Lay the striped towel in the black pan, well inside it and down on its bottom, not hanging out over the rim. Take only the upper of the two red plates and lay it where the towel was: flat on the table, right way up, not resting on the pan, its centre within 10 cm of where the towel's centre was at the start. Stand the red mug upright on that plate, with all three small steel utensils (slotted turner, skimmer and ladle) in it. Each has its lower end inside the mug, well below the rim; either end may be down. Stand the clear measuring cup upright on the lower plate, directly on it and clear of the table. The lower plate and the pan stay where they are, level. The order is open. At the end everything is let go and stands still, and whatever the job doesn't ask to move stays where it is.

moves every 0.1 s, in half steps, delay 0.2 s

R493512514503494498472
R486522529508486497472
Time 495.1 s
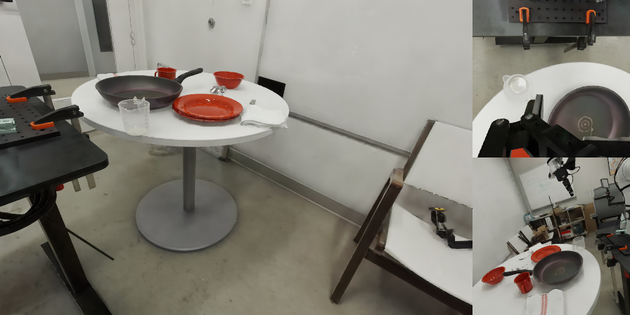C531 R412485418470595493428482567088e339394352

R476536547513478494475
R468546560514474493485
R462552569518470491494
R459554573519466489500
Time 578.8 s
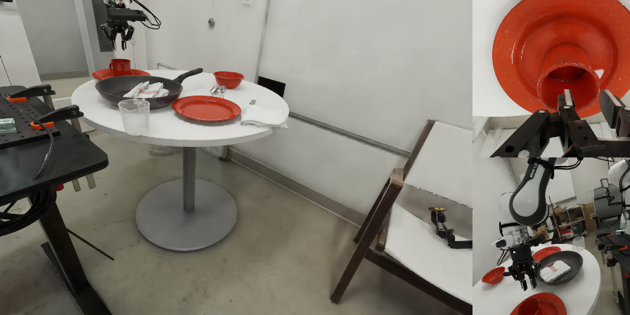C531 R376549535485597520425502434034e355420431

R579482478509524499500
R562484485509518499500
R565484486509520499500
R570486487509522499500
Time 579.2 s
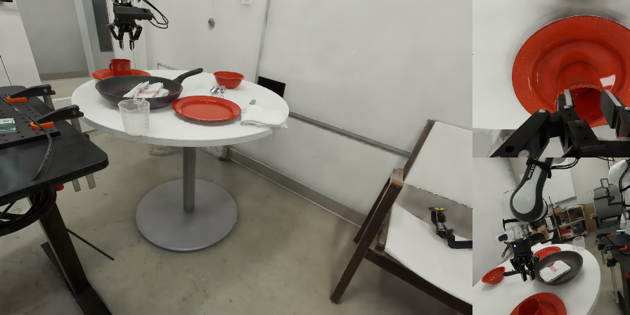C531 R386547531488597522419503442034e358418429

R583488483512526499500
R564492488509520499500e529492486
R569494485511520498500
R573492487512520499500
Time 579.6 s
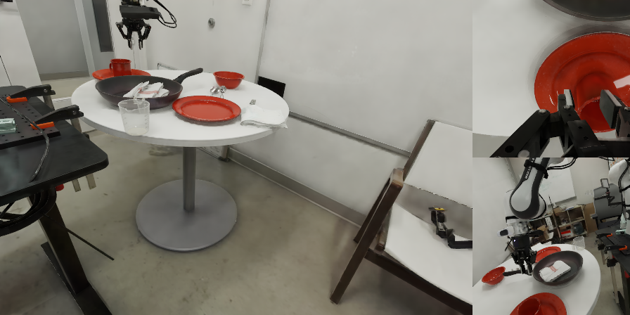C531 R397545528490596525413504451034e361416427

R583492483512524499500
R563494489512518499500
R564494488512520499500
R568496491512520499500
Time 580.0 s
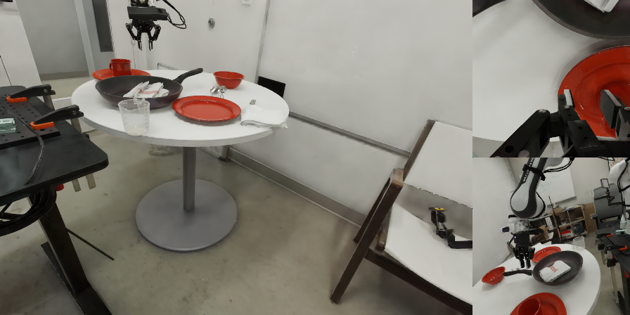C531 R409544525493596528408505460034e365416425

R580498487513522498500
R564498491511516498500
R570502489512516499500
R574506489512518499500
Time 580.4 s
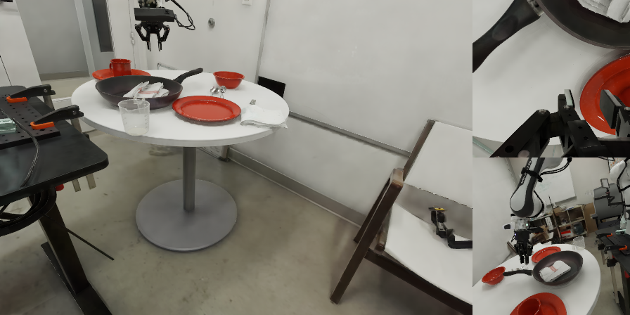C531 R419543523496595532405506471034e368416424

R587508490513520498500
R570508494512514497500
R574514496512514497500
R581520499512516497500
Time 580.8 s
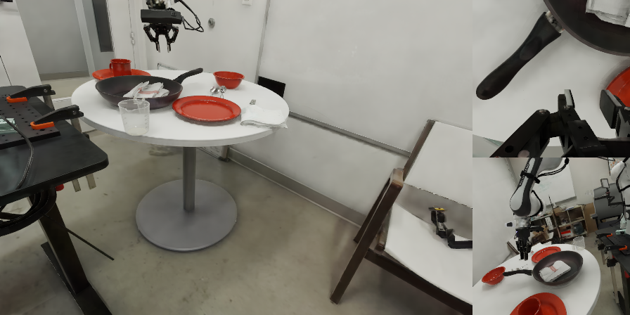C531 R429543519498593536402505481034e372416423

R593526498513520498500
R577524504511514498500
R583530505512516497500
R588534506512516497500
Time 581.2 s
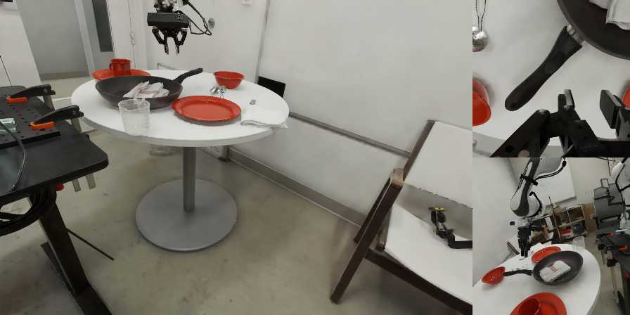C531 R439544515500592539401504491034e376417422

R597538505515520497500
R579534507512514497500
R583542505512514497500
R585550506512514497500
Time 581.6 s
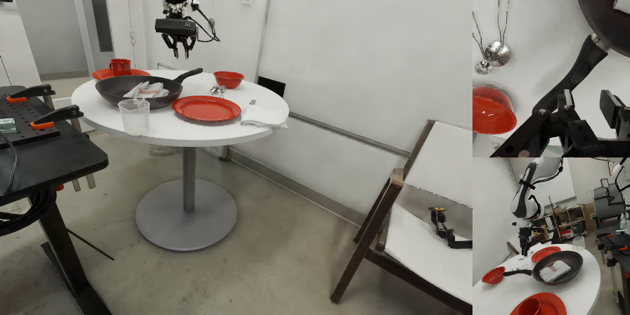C531 R450547513503590542400503501034e381420423

R593558506512518497500
R577550507509514496500
R578556506509514496500
R581560506512514497500
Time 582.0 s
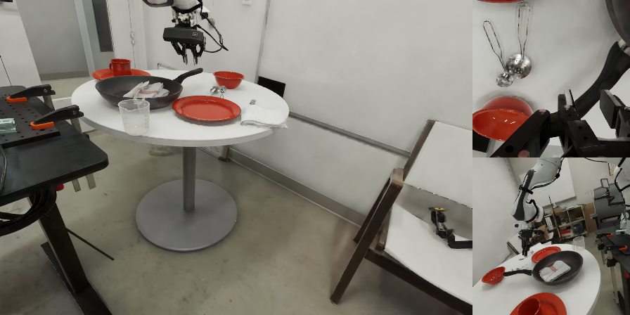C531 R459552511505589545400501509034e387425423

R590566505512516497500e569576502
R575556505511512495500
R573566504509512496500
R565570507509510496500
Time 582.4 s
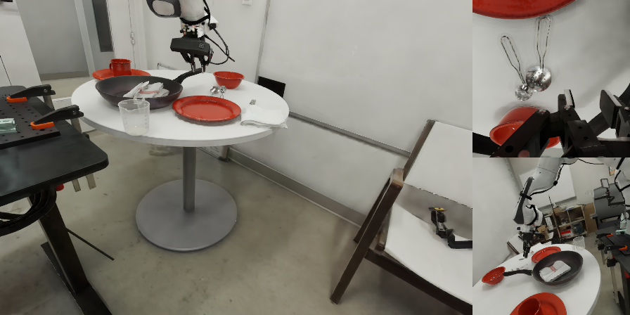C531 R468559509507588548401499516034e394432424

R560572508509510496500
R553562508508508494500
R543560510507506493500
R534552511507504493500
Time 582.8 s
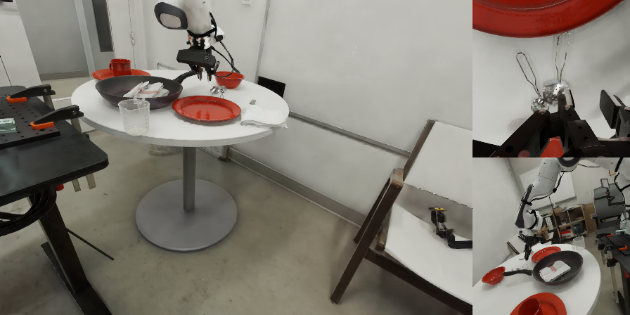C531 R473567508508587549402497520034e399438424

R526548514504504492500
R524544511504502492500
R523540509504502492500
R523536509504502492500
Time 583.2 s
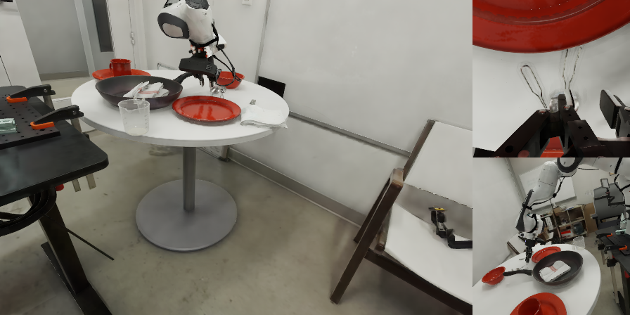C531 R475572509508586550402497521034e402443424

R523534506503502493500
R523534506503502493500
R522532504503502493500
R522528504503502493500
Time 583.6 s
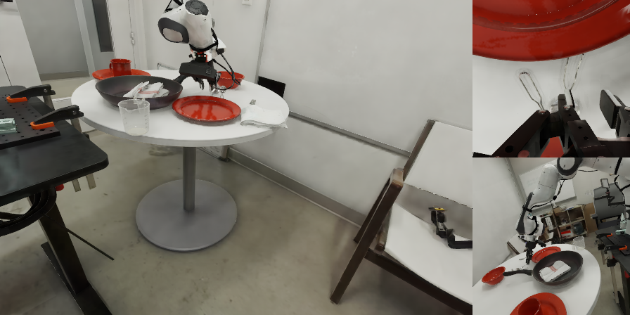C531 R475575509508586550402497521034e403446425

R521522503503502493500
R521518503503502493500
R521516503503502493500
R521516503503502493500
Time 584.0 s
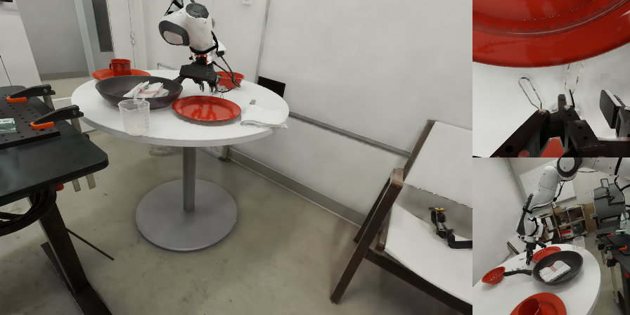C531 R475577509508586550402497521034e403447425

R521516503503502493500
R517516503504502495500
R511512502
R507506503
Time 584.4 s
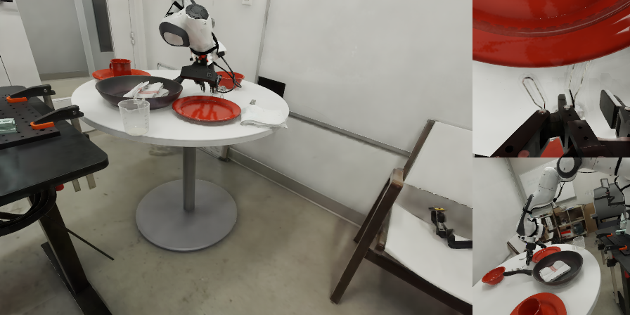C531 R477578509510585551402499521034e404449425

hold
R499496503
R497494502
R497496499
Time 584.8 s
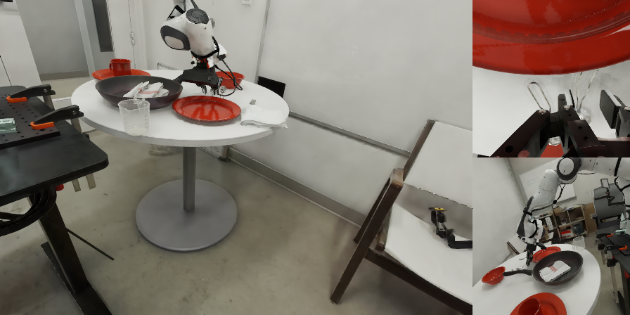C531 R478579510511585552402500522034e405451425

R496498498
R498498497
R498498497
R498498497
R498498497
R498498497
R498498497
R498498497
R498498497
R498498497
R498498497
R498498497
R495506496
R493514497
R494520499
R496522501
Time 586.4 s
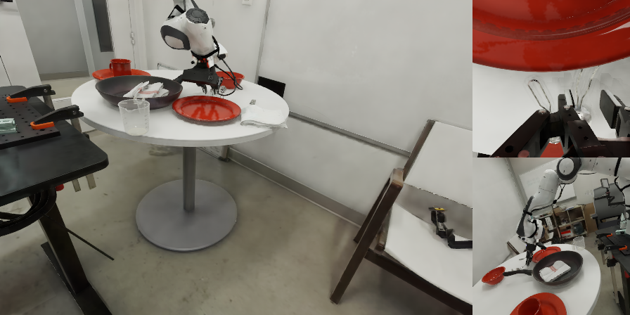C531 R478579510511585552402500522034e405451425

R497522502
R498524504
R498524504
R501524504
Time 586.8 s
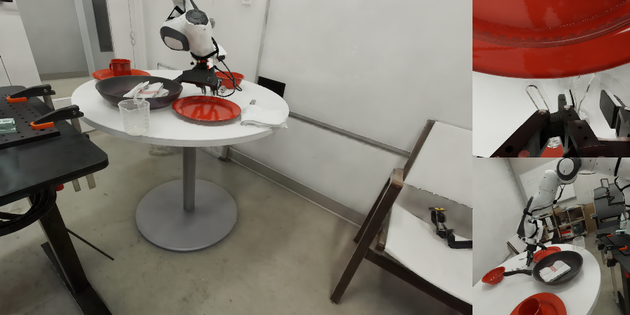C531 R477581509511585552402499522034e405451425

R502524506
R503522508
R506520508
R507516510
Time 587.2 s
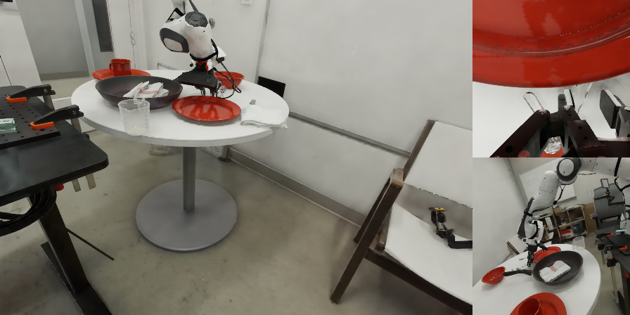C531 R476582508510585551402499521034e405452425

R508514512
R508512512
R508512512
R508512512
R508510509
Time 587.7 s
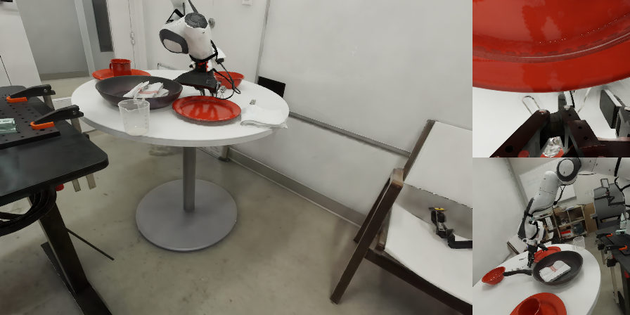C531 R476583509511585551402499521034e405453425

R508510504
R506510501
R504510499
R502510499
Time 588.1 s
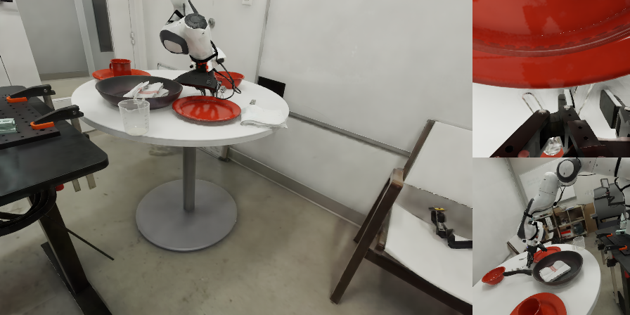C531 R477583510512585552402500522034e405454425

R501510497
R499510496
R498510497
R498510497498498501466
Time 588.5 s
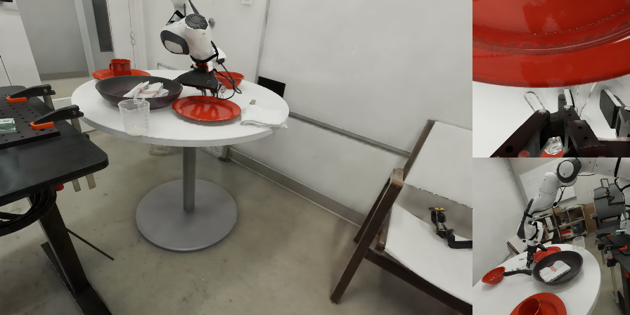C531 R477583510512585552402500522034e406454425

R498510497498498501466
R496510498498498501469
R492506496498498501479
R492506496498498501487
